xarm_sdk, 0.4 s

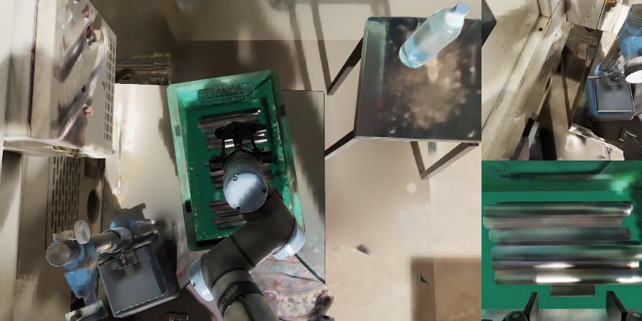R 705 -269 25, 33 -7 -94, -19 -98 0, 68. L 363 225 427, 47 0 -88, 0 -100 0, 88. Camera 572 -242 1020, 11 -2 -99, -34 -94 -2
right.set_servo_cartesian([704.7, -268.5, 24.7, 179.9, -19.8, -11.0])
right.set_gripper_position(656)
left.set_servo_cartesian([362.7, 224.8, 426.9, 179.8, -28.2, 0.1])
left.set_gripper_position(850)

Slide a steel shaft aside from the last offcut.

right.set_servo_cartesian([706.9, -269.3, 21.9, 179.8, -19.8, -11.0])
right.set_gripper_position(621)
